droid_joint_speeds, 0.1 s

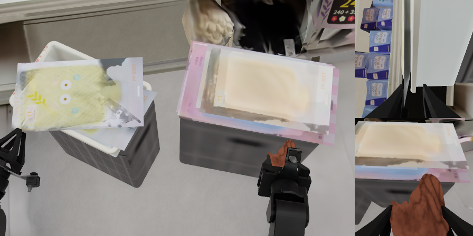R joints 6 11 20 -112 -1 -29 50, 393 -191 568, 82 -9 -57, -11 -99 0, 55. L joints 5 -36 -10 52 -45 30 39, 453 438 522, 93 -36 1, 0 -3 -100, 24. Camera 109 37 1542, 37 1 -93, 3 -100 0

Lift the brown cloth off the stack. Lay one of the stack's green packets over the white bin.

[0.00, 0.00, 0.00, 0.00, 0.00, 0.00, 0.00, 0.50, -0.43, -0.06, 0.05, 0.46, 0.00, 0.04, -0.20, 0.64]
